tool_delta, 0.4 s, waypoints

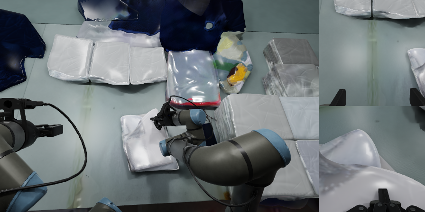R 52 1002 428, -66 71 25, 36 0 93, 0. L -317 616 222, -2 88 48, 100 -1 5, 87. Camera 1051, 8 89 46, 100 -9 0

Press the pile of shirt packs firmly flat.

R496499503500500500500
